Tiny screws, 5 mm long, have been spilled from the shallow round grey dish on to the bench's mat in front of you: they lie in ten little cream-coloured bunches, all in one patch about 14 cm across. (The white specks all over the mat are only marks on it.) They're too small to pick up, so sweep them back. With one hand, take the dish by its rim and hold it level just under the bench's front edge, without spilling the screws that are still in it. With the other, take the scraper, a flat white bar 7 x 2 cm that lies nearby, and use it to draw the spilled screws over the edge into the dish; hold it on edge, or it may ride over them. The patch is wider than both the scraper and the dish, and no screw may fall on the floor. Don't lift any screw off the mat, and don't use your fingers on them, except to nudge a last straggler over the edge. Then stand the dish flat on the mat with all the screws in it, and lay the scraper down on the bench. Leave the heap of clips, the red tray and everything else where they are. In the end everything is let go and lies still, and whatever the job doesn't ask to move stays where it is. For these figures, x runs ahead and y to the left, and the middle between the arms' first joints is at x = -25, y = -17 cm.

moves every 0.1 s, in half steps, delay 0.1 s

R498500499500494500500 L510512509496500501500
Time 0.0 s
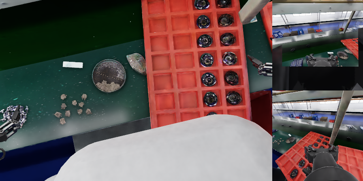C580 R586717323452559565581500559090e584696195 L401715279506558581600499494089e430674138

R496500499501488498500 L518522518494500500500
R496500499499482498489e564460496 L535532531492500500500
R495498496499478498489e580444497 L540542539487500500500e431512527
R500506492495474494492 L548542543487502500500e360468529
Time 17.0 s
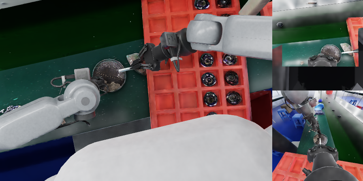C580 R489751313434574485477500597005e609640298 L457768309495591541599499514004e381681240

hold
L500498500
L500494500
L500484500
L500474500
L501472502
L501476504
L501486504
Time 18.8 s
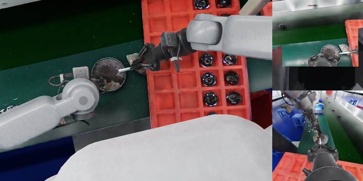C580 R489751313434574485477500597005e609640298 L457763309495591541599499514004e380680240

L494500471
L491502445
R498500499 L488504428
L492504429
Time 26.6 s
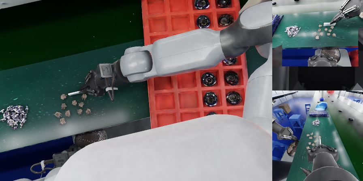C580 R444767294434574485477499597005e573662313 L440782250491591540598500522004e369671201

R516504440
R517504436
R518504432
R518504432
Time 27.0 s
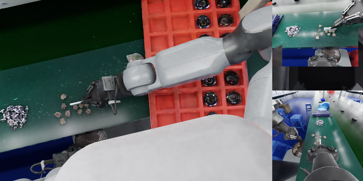C580 R447767284434574485477499597005e575664311 L440782250491591540598500522004e369671201

R518504434
R519504435
R518504439
R516504446
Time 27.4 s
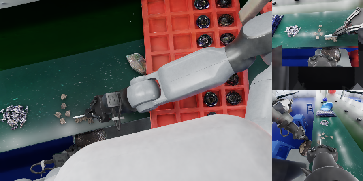C580 R449767273434574485477499597005e576667309 L440782250491591540598500522004e369671201

R513504456
R512504460
R511504464
R511504464
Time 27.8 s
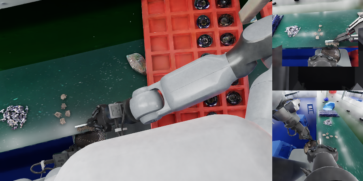C580 R451767265434574485477499597005e577669308 L440782250491591540598500522004e369671201

R510504467
R508504473
R506498481
R503492489
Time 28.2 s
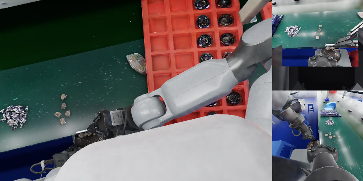C580 R453767261434574485477499597005e578670307 L440782250491591540598500522004e369671201

R502480494
R500470500
R499474504
R499484504e492484512
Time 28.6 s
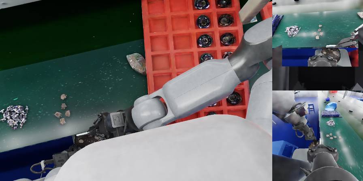C580 R453763259435574484477500597005e578669307 L440782250491591540598500522004e369671201

R499496502e490488512
hold
R497498497
hold
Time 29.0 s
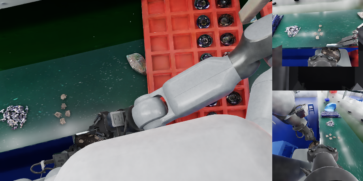C580 R453762260435574485477500597005e577667309 L440782250491591540598500522004e369671201

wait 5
R492500512 L498500499
R482500524 L494500498
R467502547 L489500497
R457502560 L485500495
R457500560 L487500496
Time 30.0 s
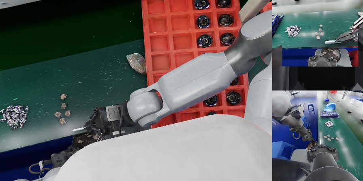C580 R449762265435574484477501597005e575666310 L438782249491591540598500522004e368669200

R457498560 L487500496
R454500562e463482520 L485498495
R453500567e461482520 L483498495
R453500565 L487500496
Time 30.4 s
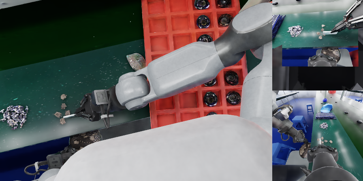C580 R441762276434574484477501597005e568664313 L435782248491591540598500522004e367667199

R454500563 L487500496
R453500565 L485500495
R453500565 L481500494
R453502565 L479500494
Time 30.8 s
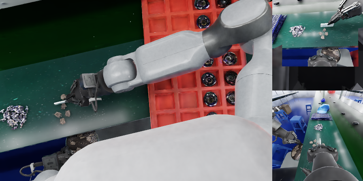C580 R432762288435574484477500597005e561662316 L432782248491591540598500522004e366664198

R468502545 L485500495
R484506526 L485500494
R492512514 L485500494
R495518509 L481500492
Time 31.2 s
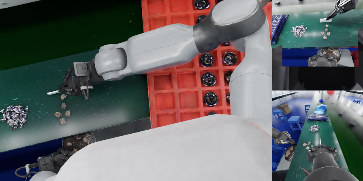C580 R427763295434574485477500597005e557662316 L429782247491591540598500522004e364661198

R499522504 L485500494
R501520498 L487500494
R502518499 L489502495
R505510485 L489502495
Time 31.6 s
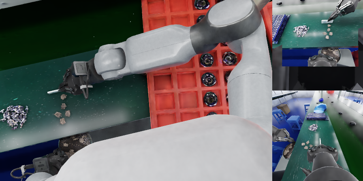C580 R426766296434574485477500597005e555663316 L426781246491591540598500522004e363658197

R508506473 L489500495
R514504454 L491500495
R519504445 L495500496
R520504439
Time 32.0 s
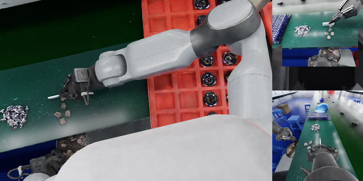C580 R427767290434574485477499597005e556665315 L424781246491591540598500522004e363656196

R520504439
R520504439
R521504437
R519504437
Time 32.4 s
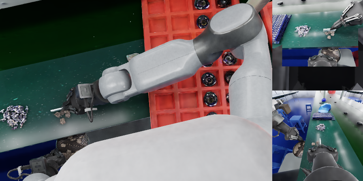C580 R430767279434574485477499597005e558668314 L424781246491591540598500522004e363656196

R519504437
R520504441
R519504445
R516504455
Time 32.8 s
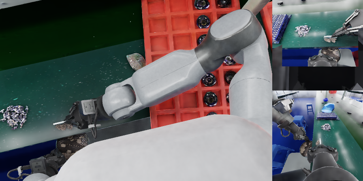C580 R433767267434574485477499597005e559671312 L424781246491591540598500522004e363656196

R514504460
R512504466
R512504468
R511504470e491500502
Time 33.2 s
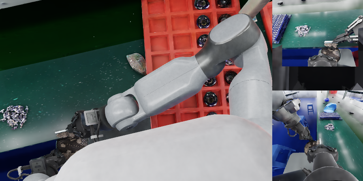C580 R434767261434574485477499597005e559673310 L424782246491591540598500522004e363656196

R511504470e489498503
R509502476
R508500481
R504492493
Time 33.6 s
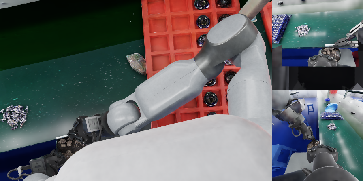C580 R436767256434574485477499597005e558673310 L424782246491591540598500522004e363656196

R501486496
R500484500
R501486504e493482510
R503492505e492482512
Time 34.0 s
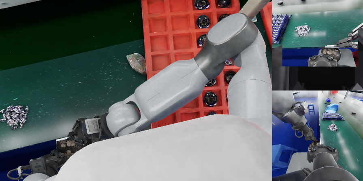C580 R436764255434574484477500597005e558673311 L424782246491591540598500522004e363656196

R501492504
R500490500
R500490500
R499492502
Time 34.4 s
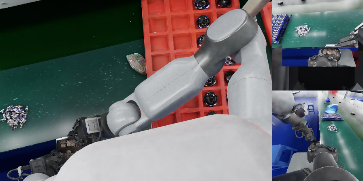C580 R436763255434574484477500597005e557670312 L424782246491591540598500522004e363656196

R499496504e494490507
R499498504e494490507
hold
hold
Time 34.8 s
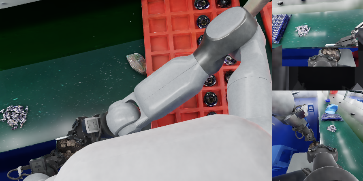C580 R436762255434574484477500597005e557669313 L424782246491591540598500522004e363656196

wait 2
R507500512496504501496 L502502492
R511496526491506502496 L504502487
R524496553487512500496 L506502473500498500497
R528492573483518501496 L508500467
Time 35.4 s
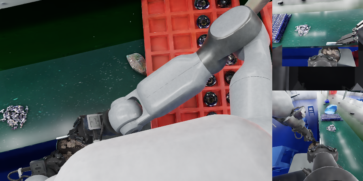C580 R437761257433572482479505598005e560668313 L424782244491591541597500522004e363656196

R526496566487516502496 L509502469
R529500565483520501496 L510500474
R533500564474524503496 L510498474500502500497
R534504567474528503496 L509492478498506499497
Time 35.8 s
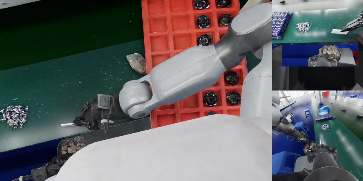C580 R442759268430568480490518598005e571664312 L425782239491591541597500523004e363656195

R537510557472530502496 L506486487498506499497
R535510544470528503496 L502464499500506500497
R534512546470528503496 L503448503500508500497
R534512546470530503496 L505436506501508498497
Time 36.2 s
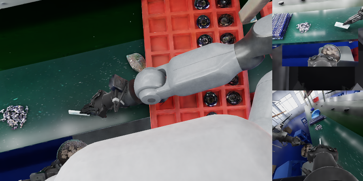C580 R448759277424562480508539592005e582664308 L426777236492591540598500519004e362652194

R534510546472528502496 L506434508501508498497
R535510544470528502496 L502444507
R532510545470528503496 L499454510
R533512543472528504496 L494470525
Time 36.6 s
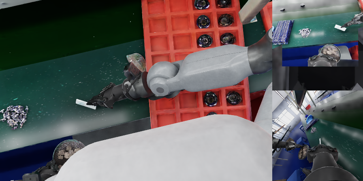C580 R453760285419556482523558578005e590665303 L425766236494591540599500515004e360642193

R536512542472528504496 L491482545
R530512534478522504496 L486490567
R523514528485516502496 L483494576
R515510519487512500496 L485498571
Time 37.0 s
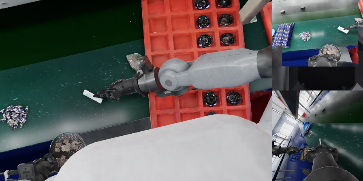C580 R458762291415550487532572562005e595666299 L423763244495592539599500515004e359639193

R509512511494506500496 L484500568
R507516506 L483500572
R503514503 L485498573
R500512500 L484500575e504526501
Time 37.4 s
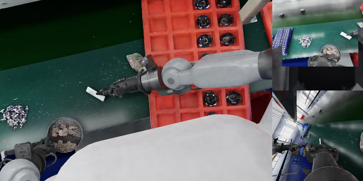C580 R460764293414550488535574558005e596667298 L420764257495592539599500515004e360642195

R500512500 L486502569e506528502
R500512500 L484500562
R500508500 L490500541
R501504498 L491500537
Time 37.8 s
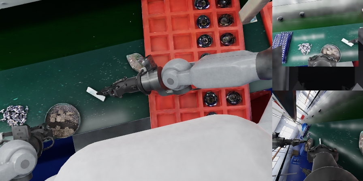C580 R460766294414550488535574558005e595668298 L417764269494592540599500514004e360647196

R500504500 L495504532
R500504500 L493504531
L494504527
R501502498 L495502524
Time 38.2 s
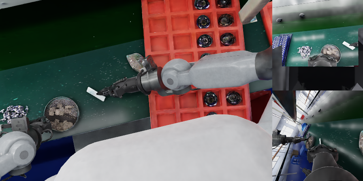C580 R460767294414550488535574558005e595668298 L416765274494592540599500514004e361649197

L497500518
L498502512
L500506508
L502508509
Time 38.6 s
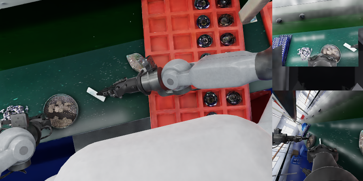C580 R460767293414550488535574558005e595668298 L415766276494591540599500515004e361650198

L500510508
L501506504
L499504502
hold
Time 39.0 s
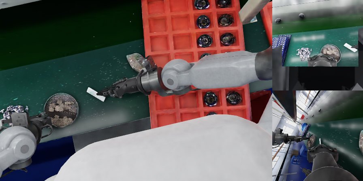C580 R460767293414550488535574558005e595668298 L415767277494591540599500515004e361652199

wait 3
R500500500498502499514 L499502502502502501514
R500500500498502499510 L500500500500502500508
R499500502500500500507 L501500498500500500506
hold
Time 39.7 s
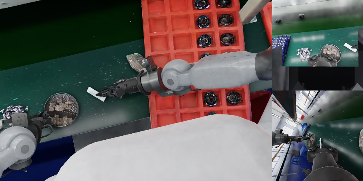C580 R460767293414550488535574557014e595668298 L415768277495591541599500514012e361652199

hold
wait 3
R501498502 L500498500
R504492507 L501486498
R509486513 L501476498
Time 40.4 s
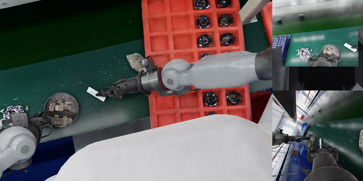C580 R460767294414550488535574557014e595668298 L415767277494591541599500514012e361651198

R516466517500500500507 L496458493500500500508
R524450518500502500507 L489442486500500500508
R526434518502502501519 L486434477500500500522
R530430513500502500516 L488432471502500501517
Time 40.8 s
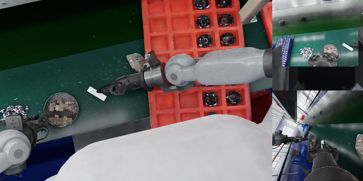C580 R463760296414549488535574557021e599664298 L414759274494591540599500514020e360644196

R522446511500500500511 L491450481502500501511
R516468509 L499470489
R508488507 L501488498
R504496501 L499494502
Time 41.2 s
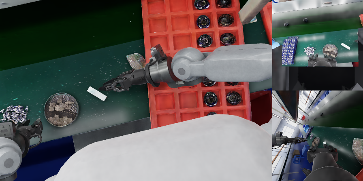C580 R466751297414549487534574557034e604658296 L412751270494591540599500514034e359633192

L499498504
L499498504
L501498504
L501498504
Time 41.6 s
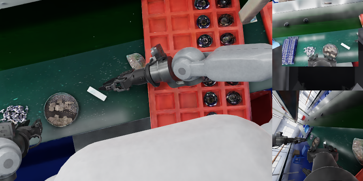C580 R466750297414549488534574557034e604657296 L412750270494591540599500514034e359633192

hold
hold
hold
hold
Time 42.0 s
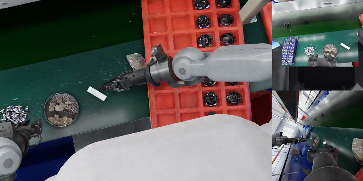C580 R466750297414550488535574557034e605657296 L412750270494591541599500514034e359633192

hold
hold
hold
hold
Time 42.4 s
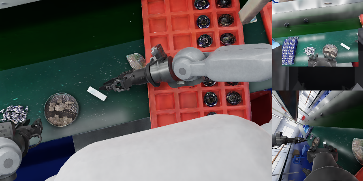C580 R466750297414550488535574557034e605657296 L412750270494591541599500514034e359633192

done
